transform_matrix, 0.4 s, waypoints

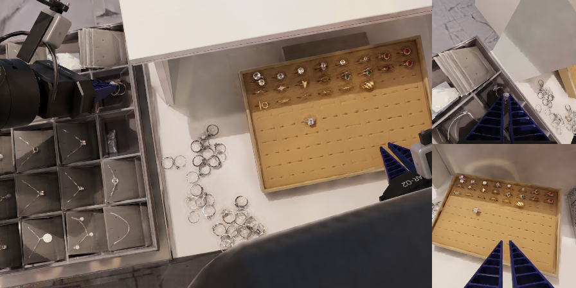R 240 -269 104, 80 11 -58, 16 -99 4, 12. L 457 102 93, 19 -67 -72, -69 -61 39, 9. Camera 144 24 875, 22 -7 -97, -28 -96 0
right matrix: 0.572 0.159 0.805 0.240 0.122 -0.987 0.108 -0.269 0.811 0.037 -0.584 0.104; gripper: 0.012
left matrix: 0.702 -0.688 0.185 0.457 -0.421 -0.610 -0.672 0.102 0.575 0.394 -0.717 0.093; gripper: 0.009

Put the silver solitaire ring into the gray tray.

right matrix: 0.574 0.157 0.804 0.240 0.124 -0.987 0.104 -0.270 0.809 0.040 -0.586 0.103; gripper: 0.011
left matrix: 0.705 -0.684 0.185 0.458 -0.417 -0.611 -0.673 0.104 0.573 0.398 -0.716 0.082; gripper: 0.021
